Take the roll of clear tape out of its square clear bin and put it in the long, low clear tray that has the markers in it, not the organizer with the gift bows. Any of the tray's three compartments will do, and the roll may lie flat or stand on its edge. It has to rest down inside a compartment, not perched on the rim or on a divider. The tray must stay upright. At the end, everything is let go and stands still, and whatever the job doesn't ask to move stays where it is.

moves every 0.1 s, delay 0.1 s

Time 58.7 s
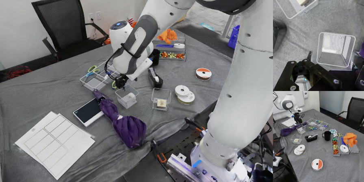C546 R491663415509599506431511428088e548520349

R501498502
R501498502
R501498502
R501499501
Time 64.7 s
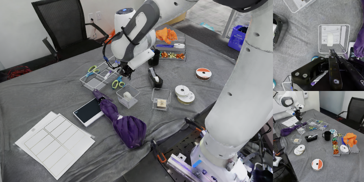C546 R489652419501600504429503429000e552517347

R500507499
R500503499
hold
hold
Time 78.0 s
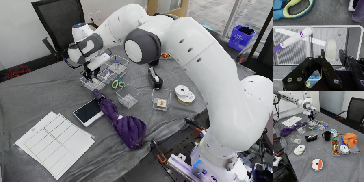C546 R433682449502600498438500422040e514570375

R495496503
R497482502
R498467501
R499452500501498501540
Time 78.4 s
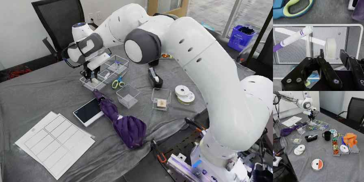C546 R432681449501600499438500422042e514569375

R502442498500498500540
R505443495499498499540
R507447493499498499534
R507465493499498499524
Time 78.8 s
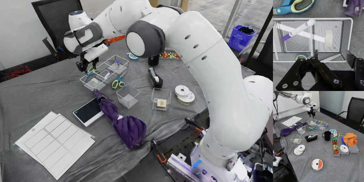C546 R431666451499600501438500422069e516563374

R507482492498498498514
R507494492498498498500
R506500493498498498500
R506501495
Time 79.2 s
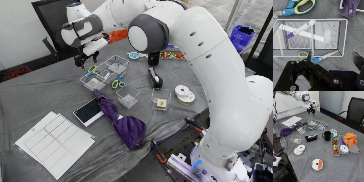C546 R431659450499600501438500422089e517559373

R505499496
R503498496
R502497497
R502497498
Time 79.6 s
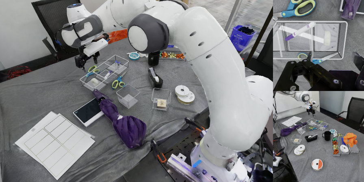C546 R432660450500600500439500421089e517558373

R501498499
hold
hold
hold
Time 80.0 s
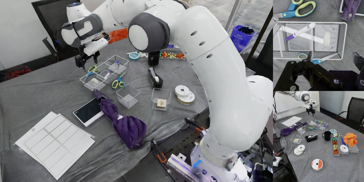C546 R432659449500600499439500420089e518558372

hold
hold
hold
hold
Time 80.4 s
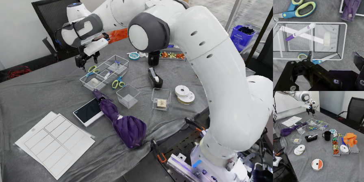C546 R433659449501600499439500420089e518558372

hold
hold
hold
hold
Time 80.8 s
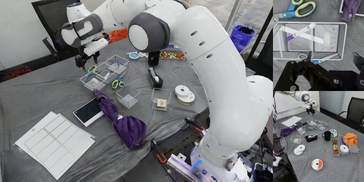C546 R433659449501600499439500420089e518558372

hold
hold
hold
hold
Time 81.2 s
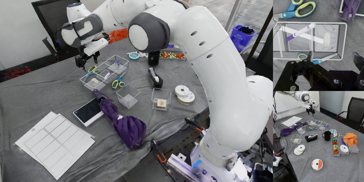C546 R433659449501600499439500420089e518558372

done
